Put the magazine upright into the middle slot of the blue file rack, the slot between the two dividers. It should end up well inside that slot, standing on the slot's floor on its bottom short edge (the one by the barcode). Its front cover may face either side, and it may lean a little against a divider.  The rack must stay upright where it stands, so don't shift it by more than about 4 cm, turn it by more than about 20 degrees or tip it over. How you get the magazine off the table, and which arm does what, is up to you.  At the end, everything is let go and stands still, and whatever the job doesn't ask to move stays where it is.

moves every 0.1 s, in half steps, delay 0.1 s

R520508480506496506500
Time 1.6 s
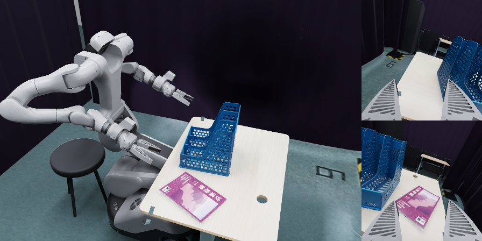C535 R471735514587538468479470407119e314685538 L515738641587541471481472406119e361691696

R541516460514492514500
R548514451516492514500
R551510447516492514500
R555512446514492514500
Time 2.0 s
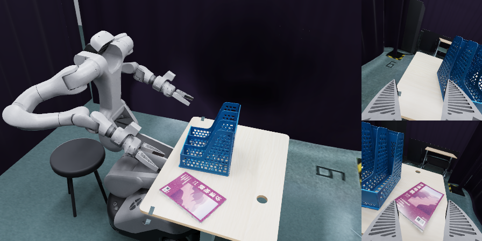C535 R478740508584549477486479403119e323695531 L515738641587541471481472406119e361691696

R557508445513492512500
R557508447514492514500
R559510447512494515500
R558506449511494513500
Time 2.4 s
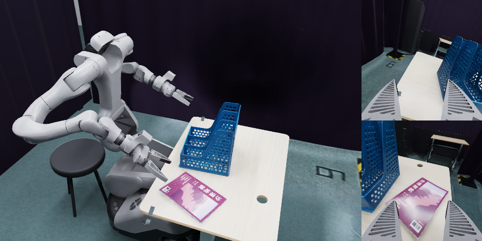C535 R487744498579560487492489401119e341703514 L515738641587541471481472406119e361691696

R560510455511496513500
R563514456510500516500
R560510455505502515500
R563504452503504514500
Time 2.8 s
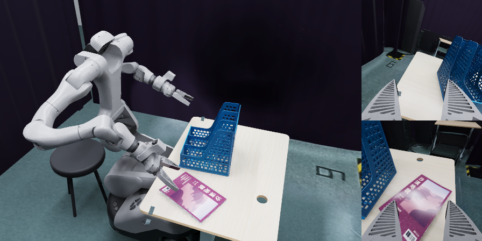C535 R498749492571570495495498400119e359699498 L515738641587541471481472406119e361691696

R569506456503506514500
R573496450502508510500
R580484444498512507500e608498476
R590474444496514506500e630554502
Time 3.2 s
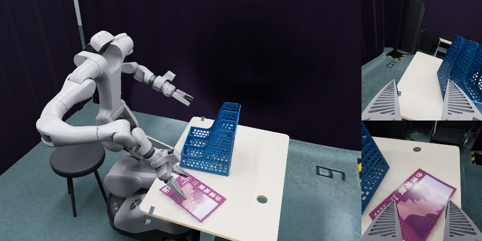C535 R506759487561579497491503400119e376688488 L515738641587541471481472406119e361691696

R599484475501512508500e650562514
R606484481503512508500e654536519
R602482482502512506500
R582496485503510508500
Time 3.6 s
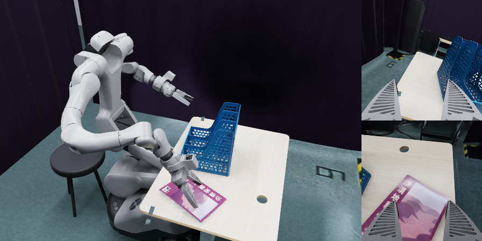C535 R520762479552585491481501402119e400696490 L515738641587541471481472406119e361691696

R554496497502506506500
R544496493500506506500e557474505
R536508493501506508500e552470502
R544488480501508502500
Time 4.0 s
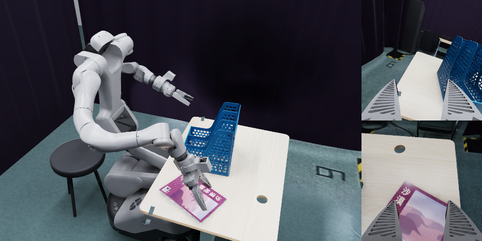C535 R529765479546588490477501403119e417696494 L515738641587541471481472406119e361691696

R538492488501506502500
R526502495
R519502500501502502500e522478501
R514504497501502504500e515476495
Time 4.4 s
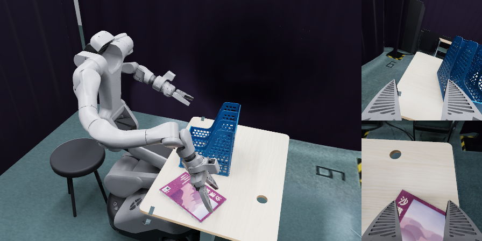C535 R535765477543589489474500404119e425693496 L515738641587541471481472406119e361691696

R517490489
R519490493500504500500
R513500495
R512502498e513484500
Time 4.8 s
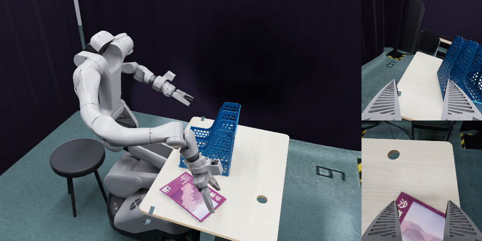C535 R537765476542590488472501404119e428690496 L515738641587541471481472406119e361691696

R508502497e509482495
R511490494
R506494498
hold
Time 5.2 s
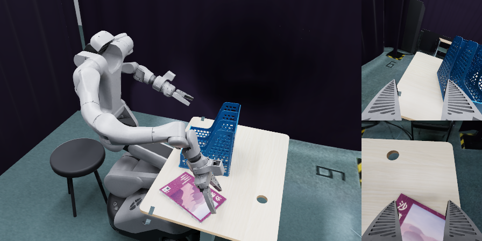C535 R539766475541590488472500404119e429688496 L515738641587541471481472406119e361691696

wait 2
R519512482
R540524464
R552522456500502500500
R557518458
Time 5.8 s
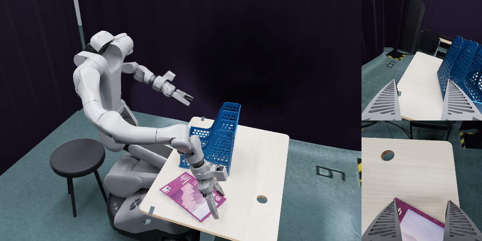C535 R542770470540591488472500404119e434686498 L515738641587541471481472406119e361691696

R541516477
R522514496
R504518501
R496518499
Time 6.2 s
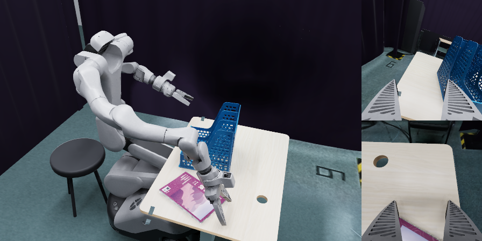C535 R549774467541590488471501404119e442684504 L515738641587541471481472406119e361691696

R494514500
R494512500
R489506506
R486504514
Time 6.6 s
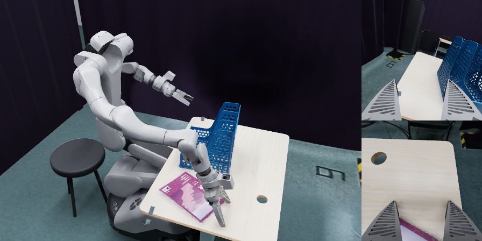C535 R548776467541590488471500404119e441685504 L515738641587541471481472406119e361691696

R479506525
R476508534
R470508547
R463510556e456520478
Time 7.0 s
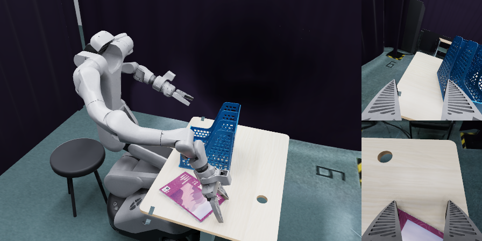C535 R546775473542590488471501404119e436689501 L515738641587541471481472406119e361691696

R459512557e453520477
R460508553
R456510554
R455510552
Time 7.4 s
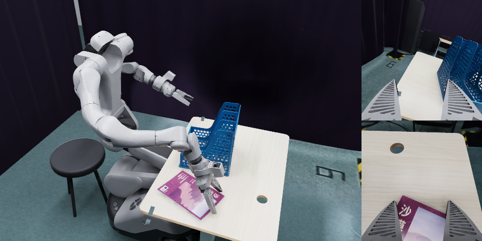C535 R540776485541590488471501404119e427693497 L515738641587541471481472406119e361691696

R454508549
R453508551
R449508548501496502500
R447508547501494502500
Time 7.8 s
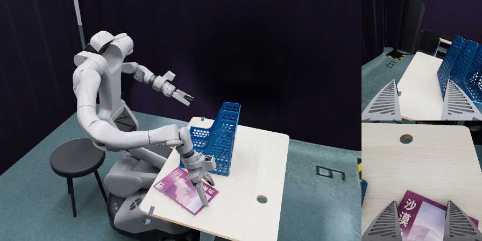C535 R532776494542590488471500404119e419696495 L515738641587541471481472406119e361691696

R447508542501488502500
R450508539501482502500
R452508537501480502500
R451508535499478503500e461482480
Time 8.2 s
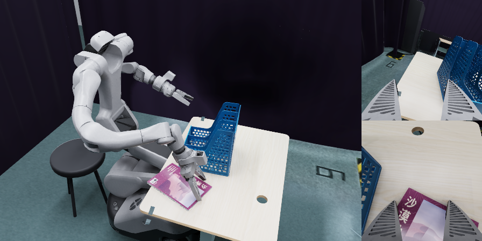C535 R523776503543590492480501402119e411696492 L515738641587541471481472406119e361691696

R448508534499478503500e461480480
R449508529499478503500
R453508523499482503500
R456508520501484502500
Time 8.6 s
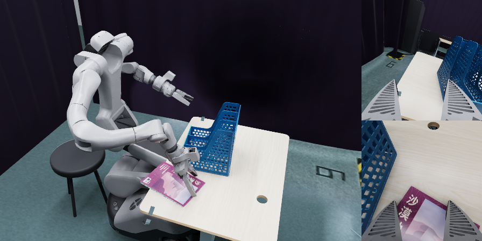C535 R515776509544590498494500400120e404693488 L515738641587541471481472406119e361691696

R465508515501488502500
R470508511499492503500
R486494507499494503500
R497480503
